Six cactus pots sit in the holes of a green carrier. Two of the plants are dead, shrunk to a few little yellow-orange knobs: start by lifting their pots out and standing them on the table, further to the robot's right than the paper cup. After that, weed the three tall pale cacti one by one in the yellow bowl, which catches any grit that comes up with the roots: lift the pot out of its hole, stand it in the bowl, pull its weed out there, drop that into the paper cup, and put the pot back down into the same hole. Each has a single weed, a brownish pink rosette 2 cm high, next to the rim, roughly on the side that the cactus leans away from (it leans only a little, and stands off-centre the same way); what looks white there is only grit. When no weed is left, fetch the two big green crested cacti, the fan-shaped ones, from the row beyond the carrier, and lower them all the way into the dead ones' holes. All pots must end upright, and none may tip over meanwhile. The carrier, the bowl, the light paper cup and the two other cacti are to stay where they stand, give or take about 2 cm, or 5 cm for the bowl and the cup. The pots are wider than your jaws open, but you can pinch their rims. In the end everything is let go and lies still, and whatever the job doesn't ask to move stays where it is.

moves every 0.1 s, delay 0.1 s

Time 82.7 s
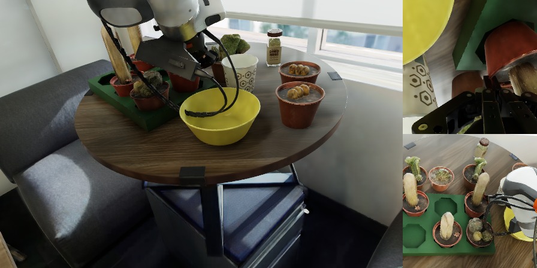C537 R490575421510580558416476549004e397466332

R502510500
R502510500
R502509499
R502507499
R502504499
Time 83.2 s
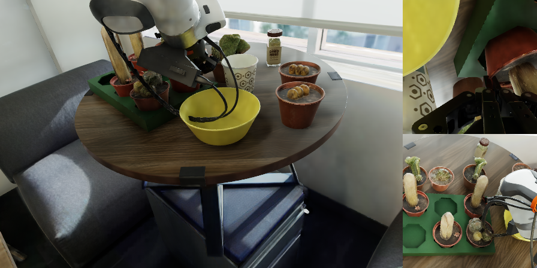C537 R490579421510580558416476549004e399467332

R502502500
R502501500
hold
hold
R501502499
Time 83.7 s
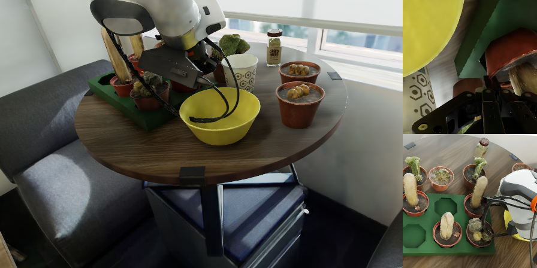C537 R490579421511580559415477547004e399467332

R501502499
R501502499
R501502499
R501502499
R501502499
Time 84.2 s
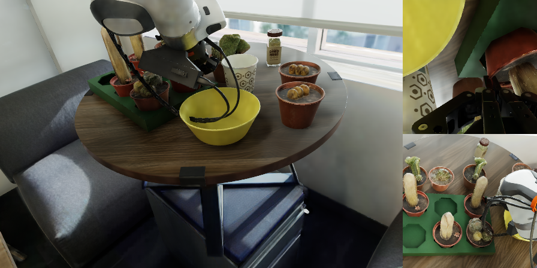C537 R490579421511580559415477547004e399468332

hold
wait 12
R499500499500500500515
R499499500500500500515
R499499500500500500514
R498497501500500500505
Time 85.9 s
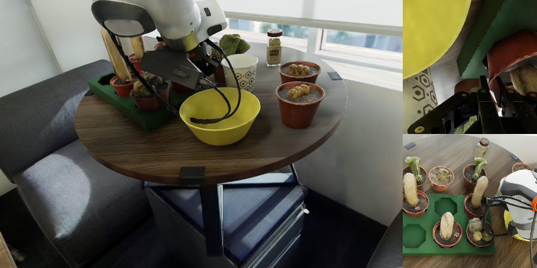C537 R491580421511580559415477547016e399468332

R496486496
R495476490
R490461478500497501500
R483450468499495502500
R468448464497488503500
